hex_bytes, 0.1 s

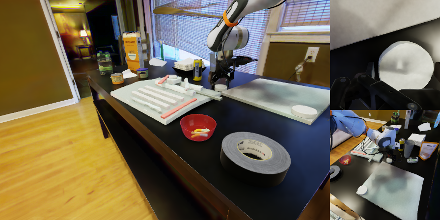R 301 329 881, 0 100 0, -97 0 -26, 88. Camera 337, -3 46 89, 100 6 0

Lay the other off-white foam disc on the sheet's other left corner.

800800800800800800003
